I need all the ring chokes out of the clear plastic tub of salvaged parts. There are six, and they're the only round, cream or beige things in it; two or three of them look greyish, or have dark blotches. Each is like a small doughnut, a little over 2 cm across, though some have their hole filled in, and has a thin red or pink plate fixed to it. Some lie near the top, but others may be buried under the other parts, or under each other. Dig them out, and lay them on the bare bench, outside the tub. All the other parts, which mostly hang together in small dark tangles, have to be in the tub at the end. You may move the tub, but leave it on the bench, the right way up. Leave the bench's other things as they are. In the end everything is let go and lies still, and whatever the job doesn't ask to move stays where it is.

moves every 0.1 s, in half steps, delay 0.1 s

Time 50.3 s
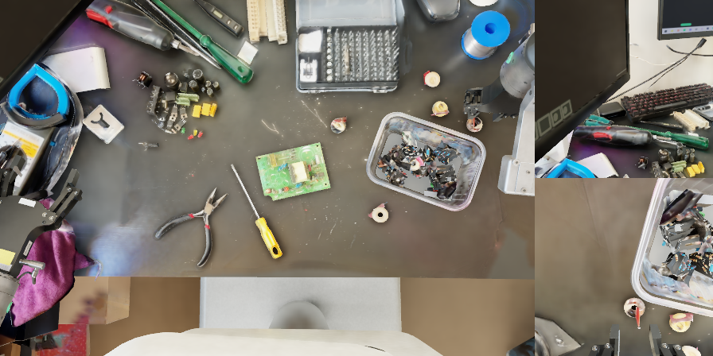C581 R566699301500600497402500518028e614597252 L418675280524527593597501474071e412616150

R431454463494530503500
R422482456494530503500
R428496455492530503500
R438500458492530503500
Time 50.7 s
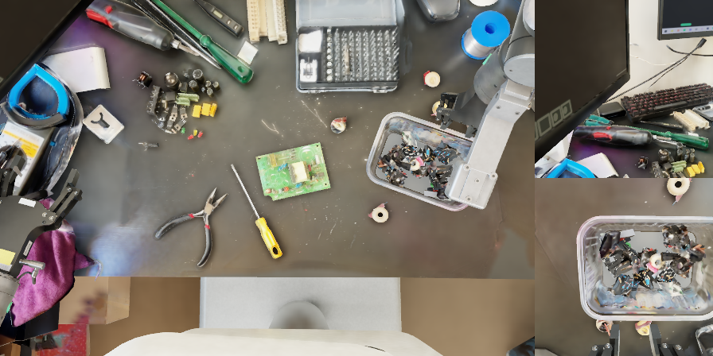C581 R552693293495600493409499542028e613595253 L418675280524527593597501474071e412616150

R451502467492530503500
R461500472492528503500
R479500486496516502500e493492509
R492500495e493490507
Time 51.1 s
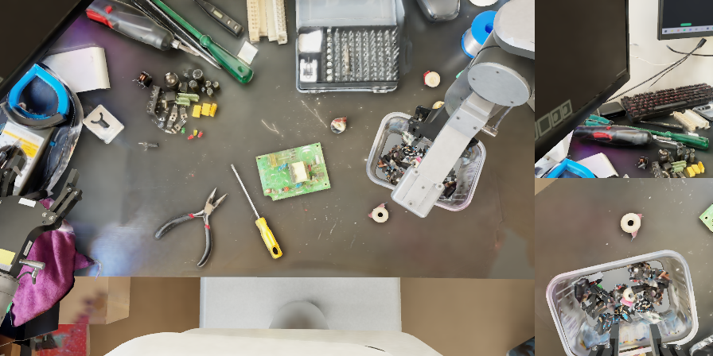C581 R544693288491599489419499558028e612595255 L418675280524527593597501474071e412616150

hold
hold
hold
hold
R501520486507500495479
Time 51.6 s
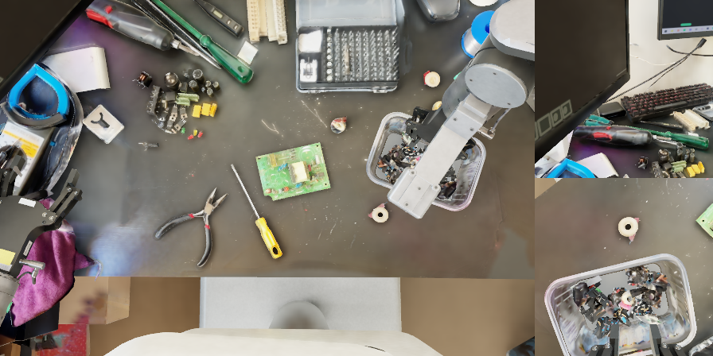C581 R544693288492599489419500558028e611594256 L418675280524527593597501474071e412616150

R505538474515500489479
R504548464513498489488
R501550470509498491500
R500546482503498494500
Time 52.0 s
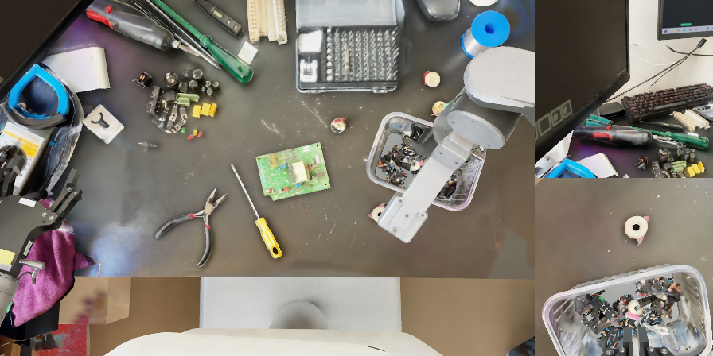C581 R545701284499600500419499558004e610596257 L418675280524527593597501474071e412616150

R499540488
R502532498
R502528498
R500514502500502500507
